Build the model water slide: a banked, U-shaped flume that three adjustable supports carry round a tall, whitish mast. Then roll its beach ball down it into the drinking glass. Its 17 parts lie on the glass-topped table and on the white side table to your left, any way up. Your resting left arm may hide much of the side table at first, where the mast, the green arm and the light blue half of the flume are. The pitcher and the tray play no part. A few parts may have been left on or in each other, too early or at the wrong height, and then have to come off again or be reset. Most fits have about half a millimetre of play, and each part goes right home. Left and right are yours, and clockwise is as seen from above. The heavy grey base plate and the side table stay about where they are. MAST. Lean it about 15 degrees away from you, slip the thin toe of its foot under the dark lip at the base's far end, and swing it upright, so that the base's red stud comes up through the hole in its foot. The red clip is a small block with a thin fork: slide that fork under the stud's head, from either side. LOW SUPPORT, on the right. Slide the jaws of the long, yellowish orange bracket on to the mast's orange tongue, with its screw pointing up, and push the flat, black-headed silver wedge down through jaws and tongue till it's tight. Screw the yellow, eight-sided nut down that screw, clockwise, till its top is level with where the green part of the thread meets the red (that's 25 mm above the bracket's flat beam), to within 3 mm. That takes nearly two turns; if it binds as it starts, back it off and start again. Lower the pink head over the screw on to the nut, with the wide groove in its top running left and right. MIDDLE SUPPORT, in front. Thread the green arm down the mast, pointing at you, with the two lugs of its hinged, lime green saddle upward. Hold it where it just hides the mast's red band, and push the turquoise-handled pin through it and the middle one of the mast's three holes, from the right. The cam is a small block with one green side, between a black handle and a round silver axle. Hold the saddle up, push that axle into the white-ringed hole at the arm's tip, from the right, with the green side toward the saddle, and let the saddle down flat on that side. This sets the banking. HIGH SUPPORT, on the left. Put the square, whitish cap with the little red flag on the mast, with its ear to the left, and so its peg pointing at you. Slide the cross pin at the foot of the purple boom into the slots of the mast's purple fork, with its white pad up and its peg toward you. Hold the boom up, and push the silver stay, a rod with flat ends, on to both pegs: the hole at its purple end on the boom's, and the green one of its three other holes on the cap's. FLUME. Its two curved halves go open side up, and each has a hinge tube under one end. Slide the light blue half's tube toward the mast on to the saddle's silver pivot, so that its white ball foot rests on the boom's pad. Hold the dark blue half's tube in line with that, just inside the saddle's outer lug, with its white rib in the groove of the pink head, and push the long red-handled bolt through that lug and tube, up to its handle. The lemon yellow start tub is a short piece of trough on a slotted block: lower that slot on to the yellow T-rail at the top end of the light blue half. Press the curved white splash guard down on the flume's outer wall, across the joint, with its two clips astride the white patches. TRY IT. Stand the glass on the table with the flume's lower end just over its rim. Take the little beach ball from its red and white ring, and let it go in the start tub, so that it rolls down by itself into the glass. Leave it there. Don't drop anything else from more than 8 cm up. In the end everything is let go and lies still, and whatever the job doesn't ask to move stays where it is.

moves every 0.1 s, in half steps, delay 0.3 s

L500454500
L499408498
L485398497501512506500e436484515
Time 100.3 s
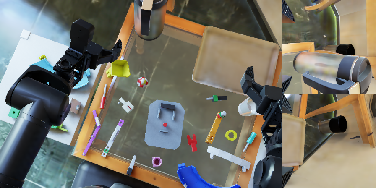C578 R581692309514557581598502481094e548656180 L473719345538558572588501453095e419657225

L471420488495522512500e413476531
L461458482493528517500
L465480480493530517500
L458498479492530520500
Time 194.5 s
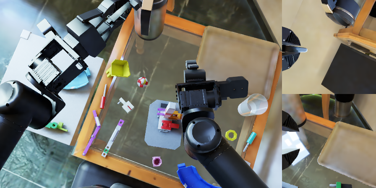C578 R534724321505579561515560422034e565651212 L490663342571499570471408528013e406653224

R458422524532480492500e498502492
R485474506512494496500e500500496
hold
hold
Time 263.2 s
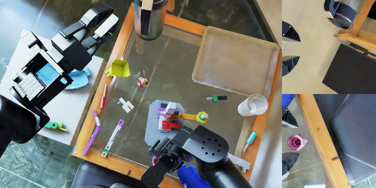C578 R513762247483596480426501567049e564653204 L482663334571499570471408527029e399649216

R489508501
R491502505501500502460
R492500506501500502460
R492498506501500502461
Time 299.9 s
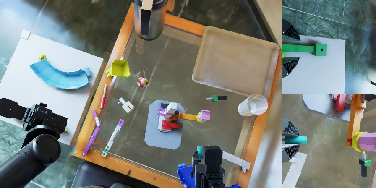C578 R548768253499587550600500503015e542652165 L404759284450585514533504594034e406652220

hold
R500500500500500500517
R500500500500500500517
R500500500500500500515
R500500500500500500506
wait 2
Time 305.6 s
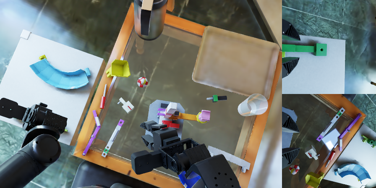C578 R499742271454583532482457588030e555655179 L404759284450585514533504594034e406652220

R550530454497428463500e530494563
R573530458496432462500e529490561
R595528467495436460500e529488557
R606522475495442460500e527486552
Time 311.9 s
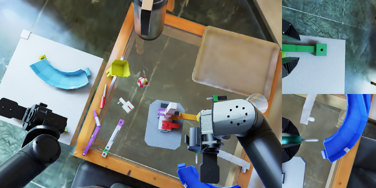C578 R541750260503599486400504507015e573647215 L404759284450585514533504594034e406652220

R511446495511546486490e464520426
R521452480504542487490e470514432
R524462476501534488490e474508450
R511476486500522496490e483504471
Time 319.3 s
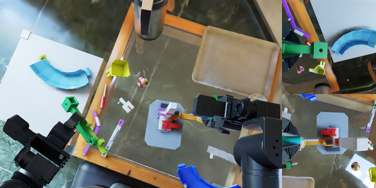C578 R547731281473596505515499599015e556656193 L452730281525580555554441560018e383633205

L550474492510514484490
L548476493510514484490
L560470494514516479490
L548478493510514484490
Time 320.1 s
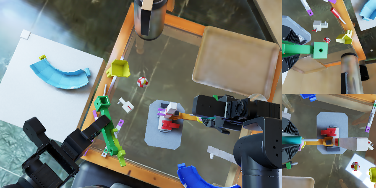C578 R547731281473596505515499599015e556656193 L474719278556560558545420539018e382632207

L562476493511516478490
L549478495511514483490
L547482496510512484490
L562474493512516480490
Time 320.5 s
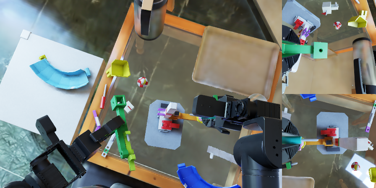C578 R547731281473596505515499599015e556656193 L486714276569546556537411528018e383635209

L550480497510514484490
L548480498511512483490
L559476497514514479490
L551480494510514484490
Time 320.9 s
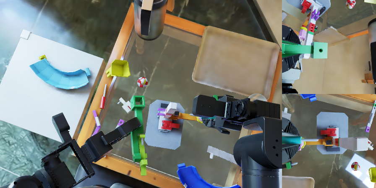C578 R547731281473596505515499599015e556656193 L497709275580532551527405518018e387639212

L540484500509512486490
L539484498509510486490
L537484497507508487490
L529488496506508490490
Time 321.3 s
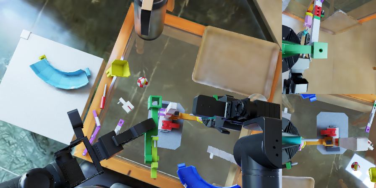C578 R547731281473596505515499599015e556656193 L507705274587518545516402508018e391643216

L524490499505506493490
L513494500503504496490
L511502499503504496490
L511508499503504496490
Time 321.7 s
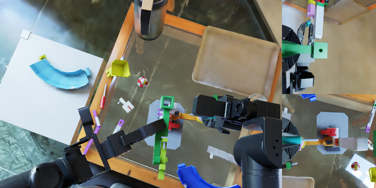C578 R547731281473596505515499599015e556656193 L514703273591509541508400503018e395646218

L513508498503502496490
L513506498503502496490
L513508498503504496490
L509506500
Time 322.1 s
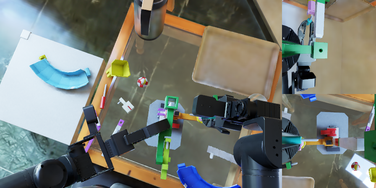C578 R547731281473596505515499599015e556656193 L516703273592506539506400501018e397648220

L504502500
hold
hold
hold
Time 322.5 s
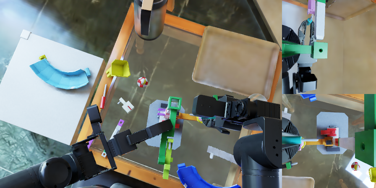C578 R547731281473596505515499599015e556656193 L518705273593503537504400500018e399650221

L502504499
L500510500
L500516500
L500516500
L500510500
L500510500
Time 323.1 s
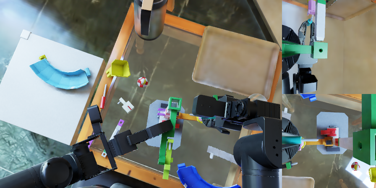C578 R547731281473596505515499599015e556656193 L518706273593503537504400500018e400650221

L500512500
L500512500
L500506500
hold
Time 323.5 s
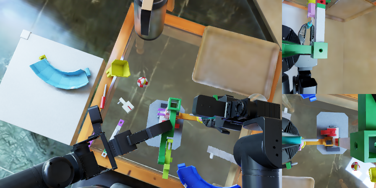C578 R547731281473596505515499599015e556656193 L518708273593503537504400500018e402651221

hold
hold
L500508500
L500514500
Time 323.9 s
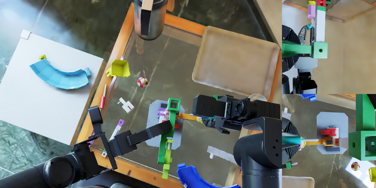C578 R547731281473596505515499599015e556656193 L518710273593503537504400500018e402651222

L500512500
L500510500
L500512500
L500512500
L500512500
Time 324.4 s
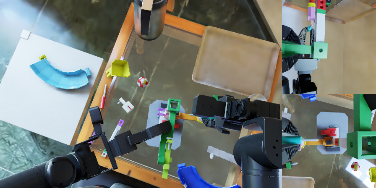C578 R547731281473596505515499599015e556656193 L518712273593503537504400500018e404652222

L500514500
L498512501
L500506500
hold
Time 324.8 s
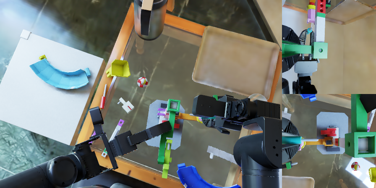C578 R547731281473596505515499599015e556656193 L518714273593503537503400499018e405652222

hold
hold
hold
L498516501
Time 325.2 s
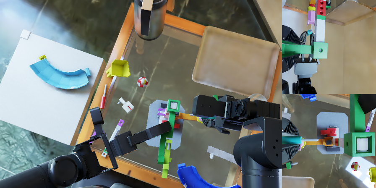C578 R547731281473596505515499599015e556656193 L518715273593503537504400500018e406653223

L498532501
L498542501
L500542500
L500544500
L498544501
L498542501
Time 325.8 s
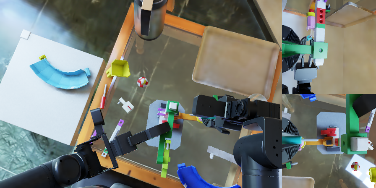C578 R547731281473596505515499599015e556656193 L518721273593503537503400499018e410654224

L499542503
L499540503
L498534501
L498528501
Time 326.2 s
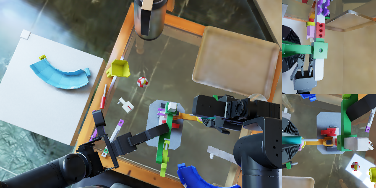C578 R547731281473596505515499599015e556656193 L518730273593503537503400499018e418657227

L499516503
L499514503
L498514501
L500516500
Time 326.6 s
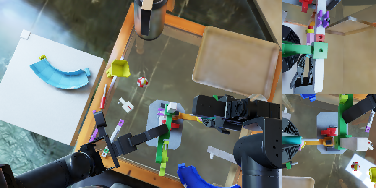C578 R547731281473596505515499599015e556656193 L517735273593503537503400500018e425658229

L498516501e519500519
L499516503e520500521
L500512500
L501506502
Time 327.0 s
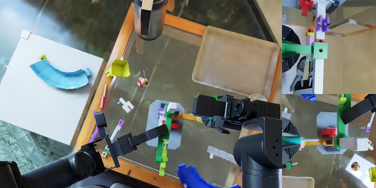C578 R547731281473596505515499599015e556656193 L517738273593503538503400500018e428658231

hold
hold
hold
hold
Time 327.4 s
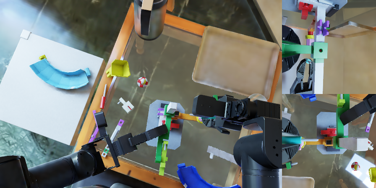C578 R547731281473596505515499599015e556656193 L517740273593503537504400499018e431658234

hold
L498498501
hold
hold
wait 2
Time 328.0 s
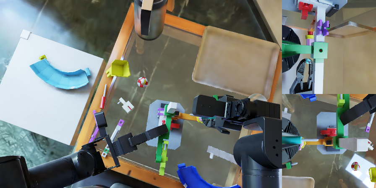C578 R547731281473596505515499599015e556656193 L517740273593503537504400500018e431658234

R477508507
R460514514
R446512517502498504490e504500516
R462508513e520496512
R484516504
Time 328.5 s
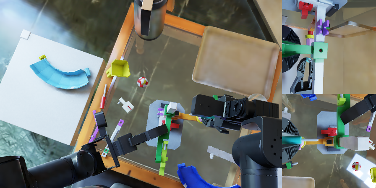C578 R546732281474596505516499599015e556656194 L517740273593503537503400500018e431658234

R487520505
R486520503
R485510506e519496511
R488508504e525494510
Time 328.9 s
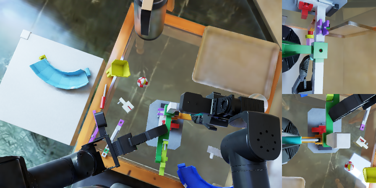C578 R540735283473596505515499599015e557656196 L517740273593503537503400500018e431658234

R502512499
R497516499
R497516499
R496512500e516496510
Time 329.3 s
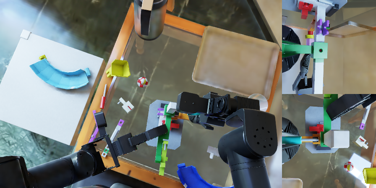C578 R538738284472596506515499599015e560655198 L517740273593503537503400500018e431658234

R494506501e515496508
hold
hold
hold
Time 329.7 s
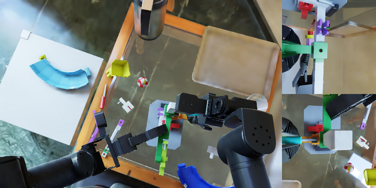C578 R538741284472596505515499599015e561655199 L517740273593503537504400500018e431658234

hold
R494500501
R487498502
R481498503
R476498506
R479498504e506498508
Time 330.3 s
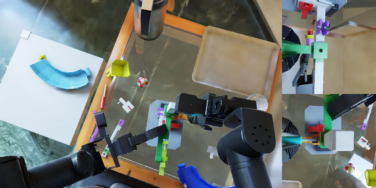C578 R538741284472596505515499599015e562655199 L517740273593503537504400500018e431658234

R481498503e511496508
R481498503
R487498502
R494498501
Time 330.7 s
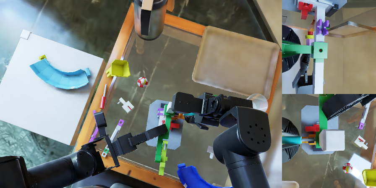C578 R535741284472596505515499599015e562655200 L517740273593503537504400500018e431658234

R494498501
R494498501
R494500501
R494500501
R494498501
R494498501
R496500500
hold
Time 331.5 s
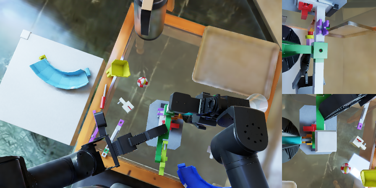C578 R534741285472596505515499599015e562654200 L517740273593503537504400499018e431658234

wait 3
R494500501499500498490
R487500502
R487500502
R492500502498500496490
R494500501
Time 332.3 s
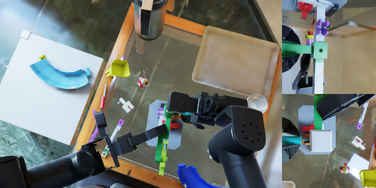C578 R532741285473596505515499599015e561655200 L517740273593503537504400500018e431658234

R492500502e515496508
R496500502e520494508
R503500501
R503500501
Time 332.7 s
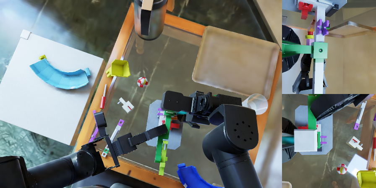C578 R529740285473596504515500599015e560655202 L517740273593503537504400500018e431658234

R501500502
R498500501
R495500503
R495500503e512496505
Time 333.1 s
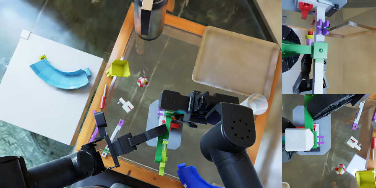C578 R528740285474596504515500599015e561654203 L517740273593503537504400500018e431658234

R496500500e512496505
hold
hold
hold
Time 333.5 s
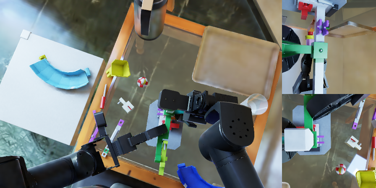C578 R528741286475597504516500599015e562654204 L517740273593503537504400500018e431658234

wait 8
R496500502501500502517 L502500499500500500516
R496500502501500502517 L502500499500500500516
R498500501503498501515 L500500500500500500514
R502500499502500499506 L498500501500500500506
hold
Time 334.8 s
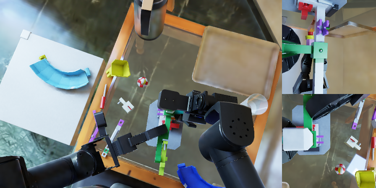C578 R527741286474596504515500599021e562654204 L517740273593503537504400499023e431658234

hold
hold
hold
R509476500 L472500490
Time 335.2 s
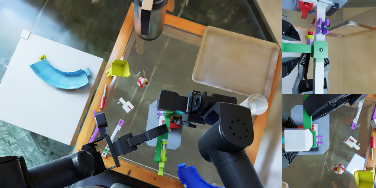C578 R527740286474596505515499599030e563654203 L518740273593503537504400499033e430658233

R517450498 L444500479
R518448513500504504500 L427498472505502504512
R518460527502508508500 L432488477510502506512
R518472527503508505500 L448488482508502507509
R517486543503512510500 L452488484514506509500
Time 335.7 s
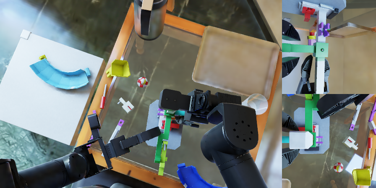C578 R528734286473596505515499599031e564654202 L510739271593503536504400499034e424658232

R514494562505518518500 L446482487522510511500
R511494562506516515500 L452488491517510511500
R503498528503508505500e508494520 L470494493517514511500
R497500508e512494510 L478496500523520513500
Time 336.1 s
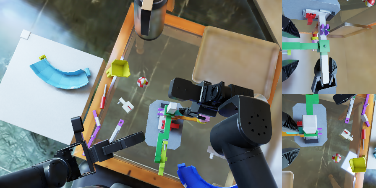C578 R531730293466594509522499598031e566653204 L498737268594506534510401488044e411655229

R504502498 L480500510525524514500
R507500501 L489504514524526512500
R507500501 L496506518524526512500
R504500500 L497508520524526512500
